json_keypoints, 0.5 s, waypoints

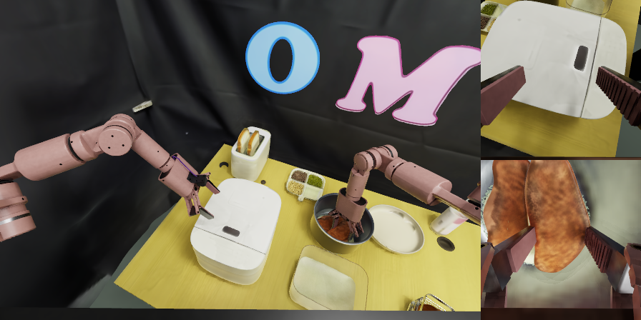R 465 -375 56, -14 -9 -99, -82 -54 17, 59. L 442 75 263, -7 -57 -82, -99 12 1, 81. Base. Camera 60 -1 841, 70 0 -71, 1 -100 0
{"right": {"points": [482.6, -364.7, 174.6, 497.7, -354.0, 49.7, 432.9, -396.6, 63.0]}, "left": {"points": [450.9, 143.3, 361.0, 392.3, 81.0, 263.0, 492.1, 69.0, 262.5]}, "base": [0.0, 0.0, 0.000]}

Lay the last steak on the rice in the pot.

{"right": {"points": [480.9, -365.9, 165.8, 500.7, -352.0, 40.0, 426.7, -400.7, 55.1]}, "left": {"points": [450.9, 143.5, 361.1, 391.9, 81.3, 263.1, 492.6, 69.2, 262.6]}}
